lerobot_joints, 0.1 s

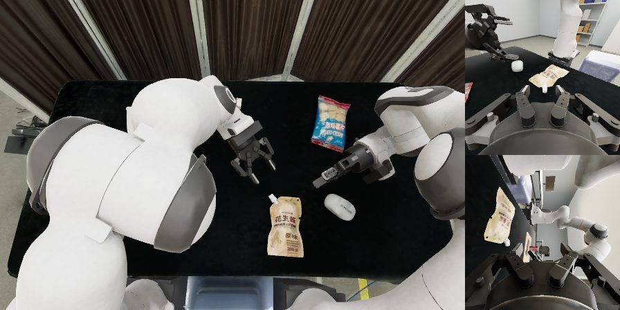R joints -22 38 -3 -113 37 68 60, 359 -245 156, -53 85 -6, -3 4 100, 85. L joints -33 37 15 -109 -58 93 107, 394 -90 95, -66 -58 -48, -67 74 2, 60. Camera 150 -4 853, 37 2 -93, 5 -100 0
{"right_j1.pos": -22.1, "right_j2.pos": 37.9, "right_j3.pos": -3.3, "right_j4.pos": -112.7, "right_j5.pos": 36.7, "right_j6.pos": 67.8, "right_j7.pos": 59.9, "right_grip.pos": 100, "left_j1.pos": -33.3, "left_j2.pos": 37.4, "left_j3.pos": 14.8, "left_j4.pos": -109.1, "left_j5.pos": -58.2, "left_j6.pos": 93.5, "left_j7.pos": 107.1, "left_grip.pos": 70}

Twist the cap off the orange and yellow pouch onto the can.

{"right_j1.pos": -23.1, "right_j2.pos": 40.4, "right_j3.pos": -3.0, "right_j4.pos": -110.6, "right_j5.pos": 37.9, "right_j6.pos": 64.8, "right_j7.pos": 61.1, "right_grip.pos": 100, "left_j1.pos": -31.3, "left_j2.pos": 43.8, "left_j3.pos": 12.4, "left_j4.pos": -105.5, "left_j5.pos": -58.8, "left_j6.pos": 92.5, "left_j7.pos": 110.9, "left_grip.pos": 71}
